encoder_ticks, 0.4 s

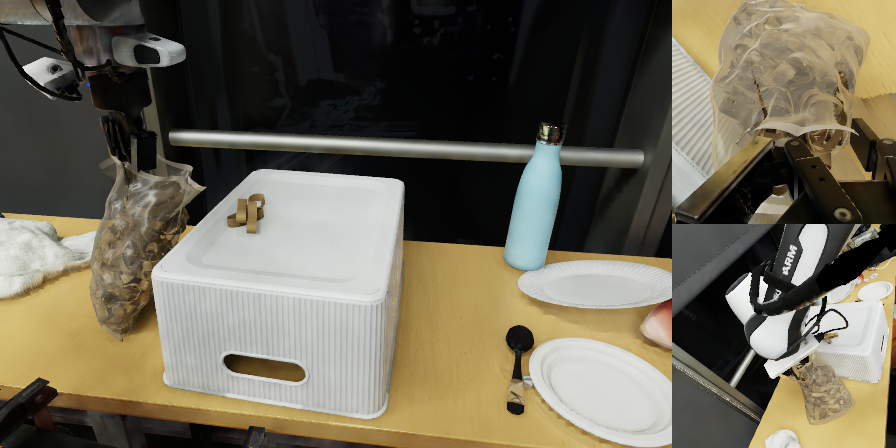R joints 17 28 1 -106 0 135 49, 614 195 189, 0 2 -100, 52 85 1, 39. Camera 88 -268 443, 86 25 -45, 29 -96 1
2236,2366,2057,842,2048,3580,2603,39

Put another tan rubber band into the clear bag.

2240,2351,2056,835,2031,3573,2623,38
